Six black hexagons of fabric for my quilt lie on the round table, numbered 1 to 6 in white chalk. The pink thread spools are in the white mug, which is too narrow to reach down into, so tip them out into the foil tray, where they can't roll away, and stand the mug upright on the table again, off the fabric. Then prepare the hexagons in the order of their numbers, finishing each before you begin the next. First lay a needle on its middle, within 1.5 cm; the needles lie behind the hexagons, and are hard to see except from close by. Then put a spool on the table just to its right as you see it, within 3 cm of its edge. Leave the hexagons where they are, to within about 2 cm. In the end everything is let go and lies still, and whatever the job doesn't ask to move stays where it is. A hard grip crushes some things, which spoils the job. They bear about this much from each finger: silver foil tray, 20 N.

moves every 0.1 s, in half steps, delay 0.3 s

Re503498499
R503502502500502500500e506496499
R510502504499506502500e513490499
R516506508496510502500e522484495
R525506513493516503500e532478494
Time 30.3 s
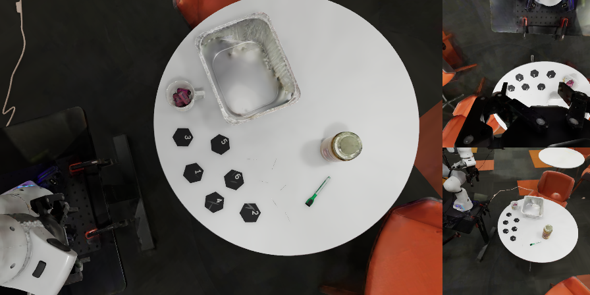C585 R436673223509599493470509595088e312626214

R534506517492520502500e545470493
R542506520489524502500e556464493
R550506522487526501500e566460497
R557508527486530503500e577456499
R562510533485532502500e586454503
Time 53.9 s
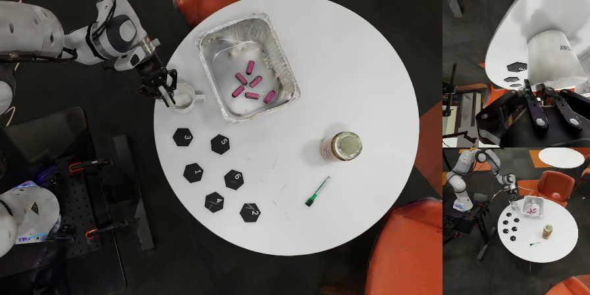C585 R461783310539564434589492545023e386650293

hold
hold
hold
hold
hold
hold
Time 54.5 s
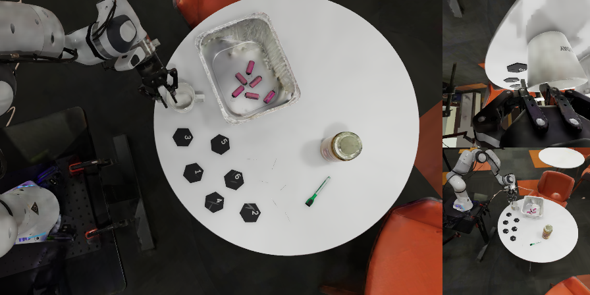C585 R461784310539564434589492545031e387650292

R498480499
R498460499
R514428490502494504506
R526396478504488509506
R544400457507480519505
R556416438512472526500
R540444440511476524500
R539468435512472526500
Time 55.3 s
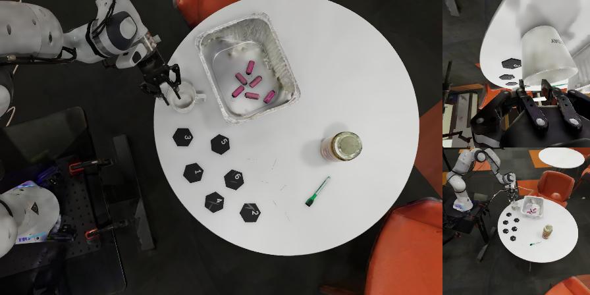C585 R465778311541565436587493549037e387647290

R540480438512468529500
R524488451511472524500
R532492447510472525500
R539498447512468526500
R528498456509472523500
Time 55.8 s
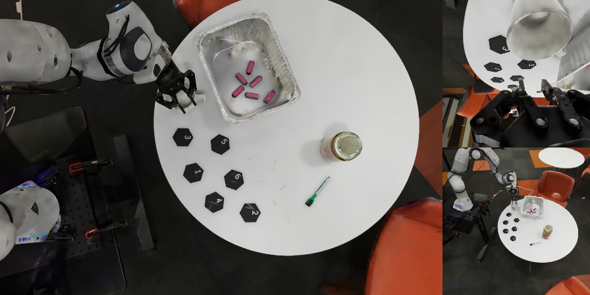C585 R479770302541576449577501564037e393636278

R536504452511470524500
R541510450513468525500
R531508458510472521500
R536512454511472524500
R538518455512470526500
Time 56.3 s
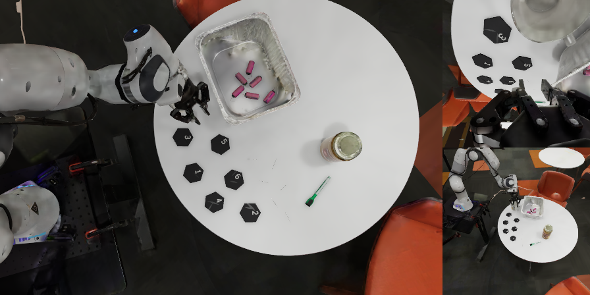C585 R489773295538584461564507577037e400634270

R528518468511474524500
R538524463513472525500
R547530464512470526500
R541528474510474521500
R553532470512472522500
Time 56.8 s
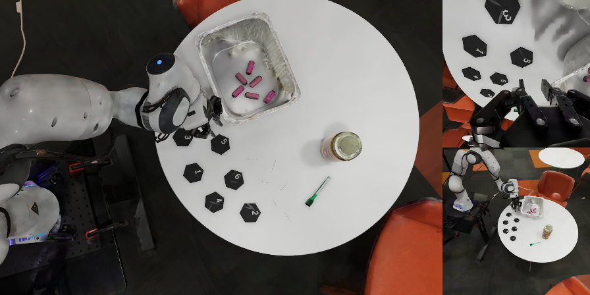C585 R498775287533590471550509586037e408634263

R557536470513468525500
R547532478512474522500
R556536472512472522500
R558540468511470524500
R546536477509474523500
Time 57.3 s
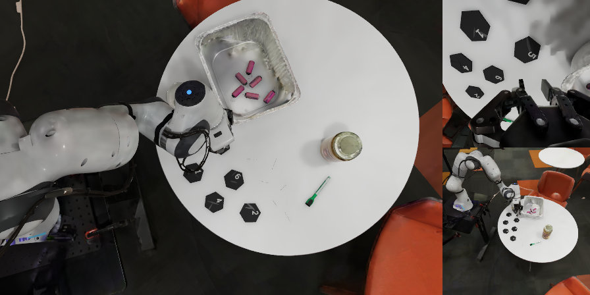C585 R509779278522596484530509595037e419638251

R552538471510472525500
R552540471509470527500
R545536479507474526500
R540540483507478523500
R530544491506480520500
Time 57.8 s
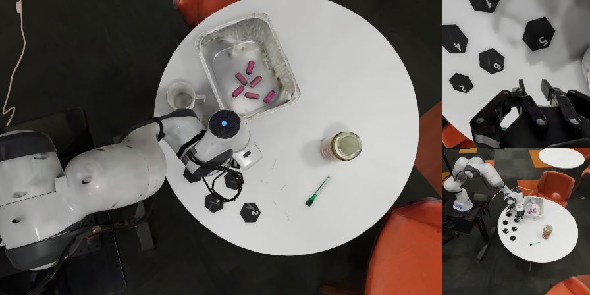C585 R520784271513599494512505599037e428646240

R521544497505484518500
R514542500506486516500
R508536503505488515500
R501532506504492512500
R495530508501496510500
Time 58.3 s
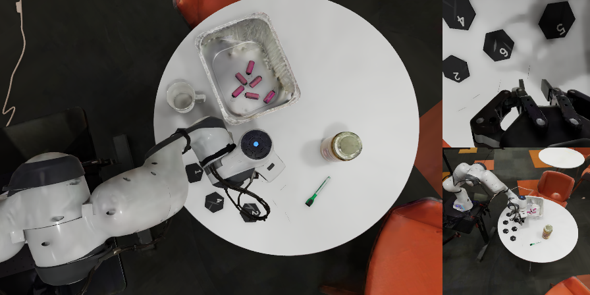C585 R528789266505600499500501600037e434654233

R489530510501496510500
R485532512499498509500
R484532511499498509500
R485526509500498507500
R485518509498498506500
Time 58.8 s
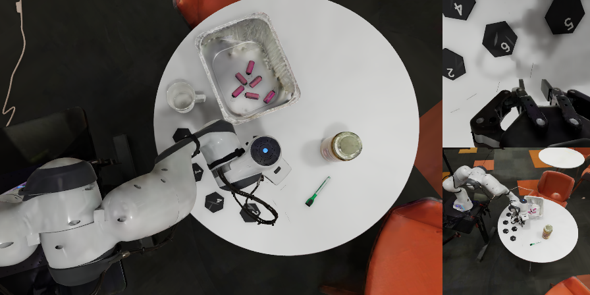C585 R530793265503600500497500600037e437659231

R486512510498498506500
R487510509498498506500
R485510509498498506500
R485510509498498506500
R485510509498498506500
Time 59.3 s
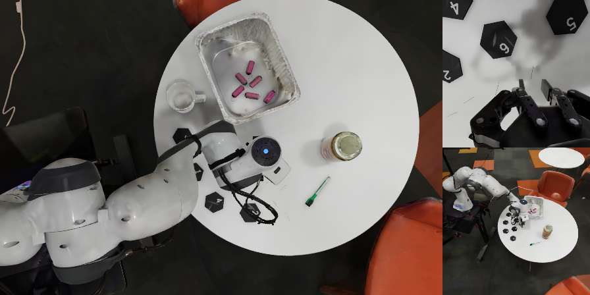C585 R530795265502600501497500600037e438661231

R491506506
R496504502
R500500496
R503500492
R503500492
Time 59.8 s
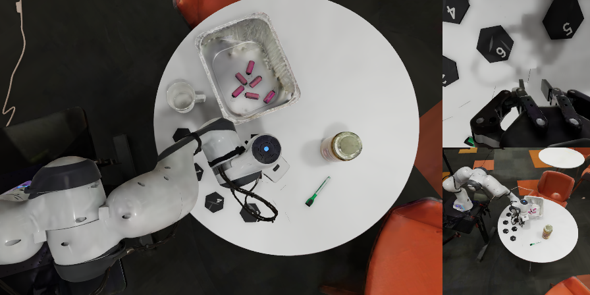C585 R528796267499600501496499600037e438662232

R500500496
hold
hold
hold
hold
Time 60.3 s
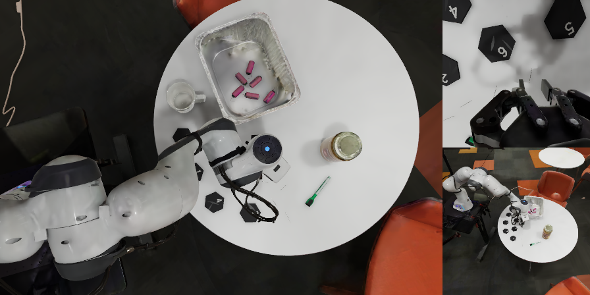C585 R528796266499600500496500600037e438662232

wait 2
R500504500501506498500
R503510502501510498500
R505516503502516497500
R507520504500520496500
R510524506502522494500
R513522509503520492500
R513522509503516492500
R513522506502512494500
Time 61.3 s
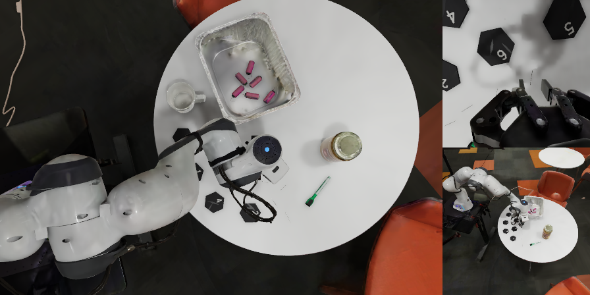C585 R527798266498600500501500600037e438663233

R513524506502508494500
R513520506502508494500
R513520506502506494500
R513520506502506494500
R513518506502506494500
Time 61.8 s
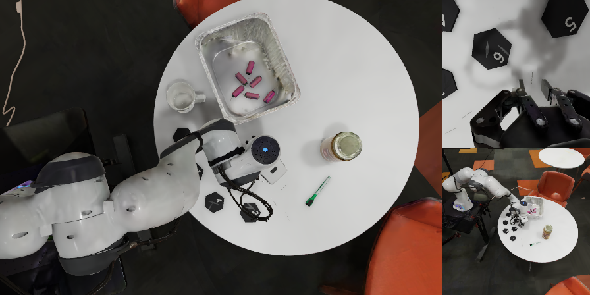C585 R528801266499600500506500600037e439665234

R511518505502506494500
R511516505502506494500
R511516505502506494500
R511516505502506494500
R510518506502506494500
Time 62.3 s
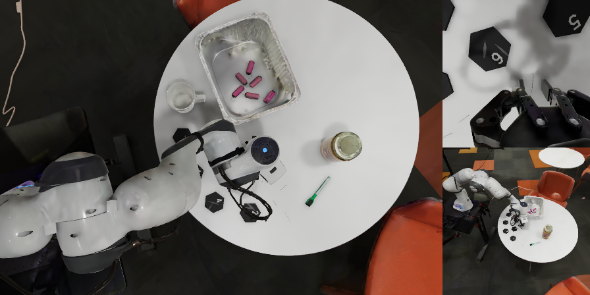C585 R528804266499600500506500600037e439667234

R510520506502506494500
R510522506500506496500
R500500500500500500500
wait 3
R498502499
R498504499
R498504499500500500464
R498504499500500500464
R498506499500500500467
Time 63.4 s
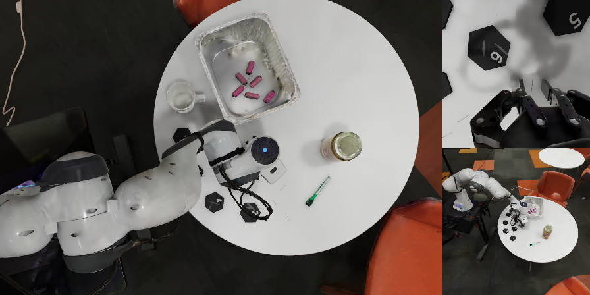C585 R528804267500600500506500600037e439667234

R498506496500500500476
R498506496500500500486
R498506496500500500495
R498506496
R498506496
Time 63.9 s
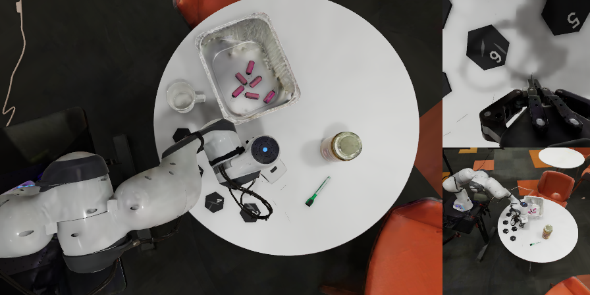C585 R528804267500600500506500600003e439667234

R497506498
R497506498
R497506498
R496506500
R496506500
R496506500
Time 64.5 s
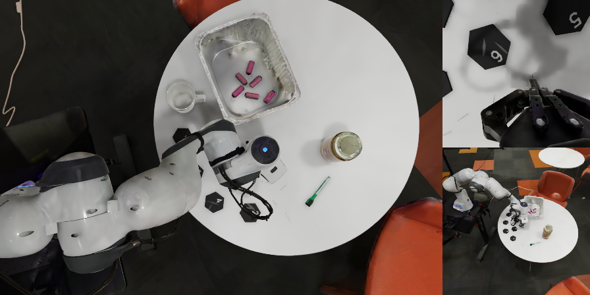C585 R528804267500600500505500600001e439667234

R496506500
R496506500
R496506500
R496506500
R496506500
R496506500
R496506500
R497488501
R497470501
R485434498500496500500
R473400497500492500500
R443396490499480502500
R414406483499470502500
R400426479498466503500
